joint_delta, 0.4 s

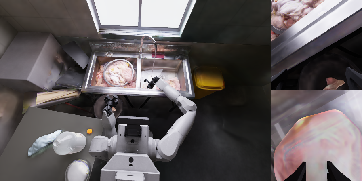R joints -72 -40 94 74 -43 -48 48, 657 -147 -167, -4 34 -94, 88 -44 -19, 29. L joints -14 -5 7 -142 -69 45 69, 446 242 -5, 80 -2 -60, -35 -83 -44, 89. Camera 44 -16 1124, 40 2 -91, 5 -100 0

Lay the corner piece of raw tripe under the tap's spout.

R499501499500503500492471
